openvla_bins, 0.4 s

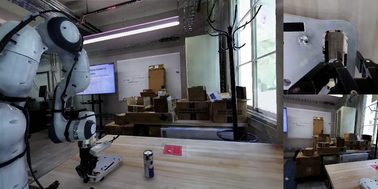R -278 433 661, 4 100 -5, -31 -4 -95, 26. Camera 473, -6 -100 -4

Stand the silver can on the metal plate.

127 128 127 129 127 128 96
